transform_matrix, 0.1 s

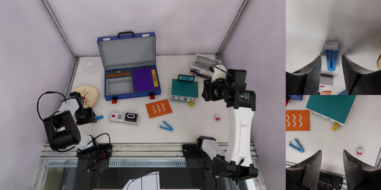R 219 -304 283, 68 18 -72, 25 -97 0, 37. L 197 339 19, -1 0 -100, 95 31 -1, 35. Camera -179 -3 962, 50 3 -86, 0 -100 -3
right matrix: 0.692 0.254 0.676 0.219 0.178 -0.967 0.180 -0.304 0.699 -0.004 -0.715 0.283; gripper: 0.037
left matrix: -0.305 0.952 -0.012 0.197 0.952 0.305 -0.004 0.339 0.000 -0.013 -1.000 0.019; gripper: 0.035

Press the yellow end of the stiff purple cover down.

right matrix: 0.688 0.257 0.679 0.220 0.183 -0.966 0.181 -0.301 0.702 0.000 -0.712 0.284
left matrix: -0.306 0.952 -0.013 0.196 0.952 0.306 -0.005 0.339 -0.001 -0.014 -1.000 0.021; gripper: 0.036
